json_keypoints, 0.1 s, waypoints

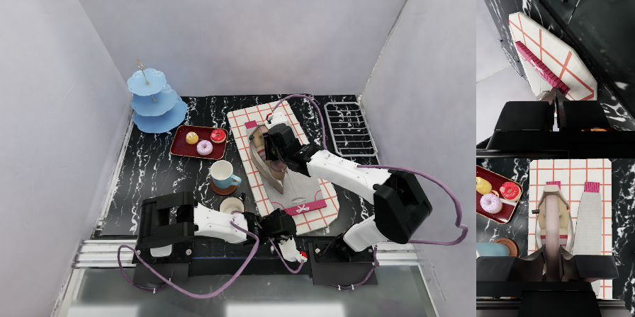R 348 -71 128, 76 23 -61, 28 -96 -1, 26. L 119 -111 43, 34 -61 -71, -35 62 -70, 0. Camera -124 33 850, 51 2 -86, 0 -100 -3
{"right": {"points": [257.2, -98.5, 201.8, 341.6, -49.5, 128.3, 354.3, -93.3, 127.9]}, "left": {"points": [78.1, -37.9, 128.5, 115.8, -105.3, 36.1, 122.8, -117.7, 50.2]}}

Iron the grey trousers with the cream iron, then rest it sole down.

{"right": {"points": [208.0, -112.8, 190.2, 293.6, -76.8, 113.5, 299.3, -96.0, 113.6]}, "left": {"points": [78.2, -36.5, 127.0, 113.7, -103.1, 33.1, 120.8, -115.7, 46.9]}}
